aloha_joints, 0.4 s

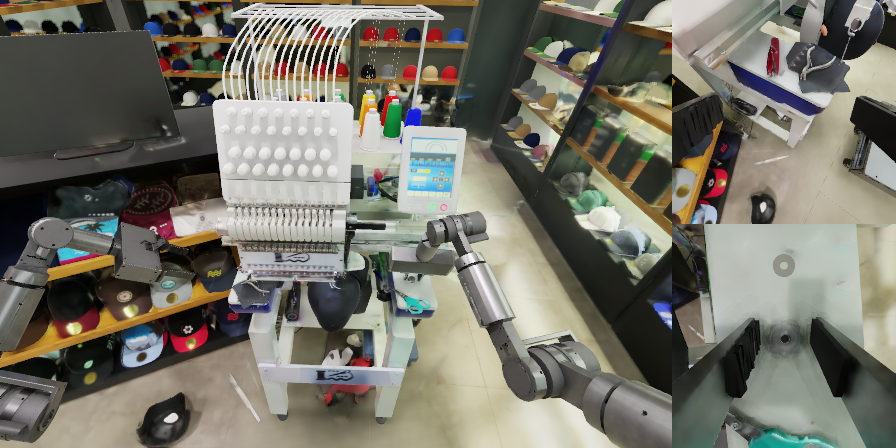R joints 143 -87 -90 -55 -13 88 18, 728 -243 17, 38 -4 -93, -10 -99 0, 36. L joints 52 59 -83 -87 -57 86 35, 674 408 127, 36 -65 -67, -88 -48 -1, 95. Torso joints 170. Base. Camera 58 -1 766, 78 0 -63, 0 -100 1
[0.900, 1.029, -1.445, -1.510, -0.987, 1.500, 0.611, 0.99, 2.489, -1.521, -1.572, -0.960, -0.222, 1.541, 0.312, 0.38, 0.170, 0.000, 0.000, 0.000]

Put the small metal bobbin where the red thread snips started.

[0.900, 1.029, -1.445, -1.510, -0.987, 1.500, 0.611, 1.00, 2.493, -1.522, -1.572, -0.985, -0.222, 1.573, 0.307, 0.79, 0.170, 0.000, 0.000, 0.000]
